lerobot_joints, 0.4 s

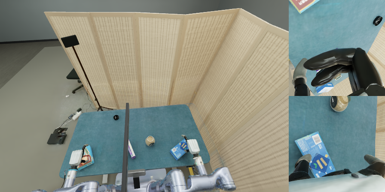R joints -2 -63 3 -94 -95 95 -2, 300 -400 236, 50 36 -79, 83 7 55, 104, tips 1 72 132, -8 165 132, -17 81 89, -32 82 77, -48 77 69. L joints 2 -59 -2 -100 94 93 3, 285 402 231, 47 -51 -72, 85 6 52, 103, tips 15 68 137, 25 162 139, 39 79 103, 47 80 80, 66 76 77. Camera -76 -56 1246, 69 -4 -73, -7 -100 -2
{"right_j1.pos": -1.6, "right_j2.pos": -63.3, "right_j3.pos": 2.7, "right_j4.pos": -94.0, "right_j5.pos": -94.9, "right_j6.pos": 94.6, "right_j7.pos": -1.9, "right_grip.pos": 100, "right_thumb_x.pos": 1.3, "right_thumb_y.pos": 72.0, "right_thumb_z.pos": 132.4, "right_index_x.pos": -8.0, "right_index_y.pos": 165.4, "right_index_z.pos": 132.2, "right_middle_x.pos": -17.2, "right_middle_y.pos": 80.7, "right_middle_z.pos": 89.0, "right_ring_x.pos": -32.4, "right_ring_y.pos": 81.8, "right_ring_z.pos": 77.1, "right_little_x.pos": -48.4, "right_little_y.pos": 76.5, "right_little_z.pos": 69.1, "left_j1.pos": 2.0, "left_j2.pos": -59.3, "left_j3.pos": -1.5, "left_j4.pos": -99.8, "left_j5.pos": 93.6, "left_j6.pos": 92.8, "left_j7.pos": 3.0, "left_grip.pos": 100, "left_thumb_x.pos": 15.3, "left_thumb_y.pos": 67.7, "left_thumb_z.pos": 136.6, "left_index_x.pos": 24.6, "left_index_y.pos": 161.9, "left_index_z.pos": 138.7, "left_middle_x.pos": 39.1, "left_middle_y.pos": 79.5, "left_middle_z.pos": 102.9, "left_ring_x.pos": 47.3, "left_ring_y.pos": 79.6, "left_ring_z.pos": 79.7, "left_little_x.pos": 66.4, "left_little_y.pos": 75.7, "left_little_z.pos": 77.0}

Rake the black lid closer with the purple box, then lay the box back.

{"right_j1.pos": -1.6, "right_j2.pos": -63.3, "right_j3.pos": 2.7, "right_j4.pos": -94.0, "right_j5.pos": -94.9, "right_j6.pos": 94.6, "right_j7.pos": -1.9, "right_grip.pos": 100, "right_thumb_x.pos": 1.3, "right_thumb_y.pos": 72.0, "right_thumb_z.pos": 132.4, "right_index_x.pos": -8.0, "right_index_y.pos": 165.4, "right_index_z.pos": 132.2, "right_middle_x.pos": -17.2, "right_middle_y.pos": 80.7, "right_middle_z.pos": 89.0, "right_ring_x.pos": -32.4, "right_ring_y.pos": 81.8, "right_ring_z.pos": 77.1, "right_little_x.pos": -48.4, "right_little_y.pos": 76.5, "right_little_z.pos": 69.1, "left_j1.pos": 0.2, "left_j2.pos": -67.6, "left_j3.pos": -0.6, "left_j4.pos": -101.9, "left_j5.pos": 100.2, "left_j6.pos": 92.0, "left_j7.pos": 25.1, "left_grip.pos": 94, "left_thumb_x.pos": 15.3, "left_thumb_y.pos": 67.7, "left_thumb_z.pos": 136.6, "left_index_x.pos": 25.2, "left_index_y.pos": 159.7, "left_index_z.pos": 139.4, "left_middle_x.pos": 39.1, "left_middle_y.pos": 79.5, "left_middle_z.pos": 102.9, "left_ring_x.pos": 47.3, "left_ring_y.pos": 79.6, "left_ring_z.pos": 79.7, "left_little_x.pos": 66.4, "left_little_y.pos": 75.7, "left_little_z.pos": 77.0}
